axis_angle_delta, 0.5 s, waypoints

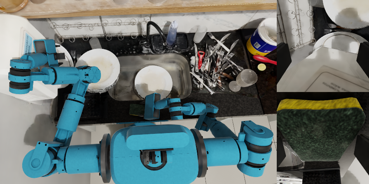R 261 19 201, 7 53 -85, -99 14 0, 72. L 461 401 559, 56 0 -83, -83 -1 -56, 72. Camera 19 47 1321, 30 -1 -95, -5 -100 0

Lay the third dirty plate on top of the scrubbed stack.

right position: 8.9 -1.8 3.0; rotation: 0.58 -0.21 -0.79 12.5; gripper: 7.2
left rotation: -0.02 -0.80 -0.60 0.1
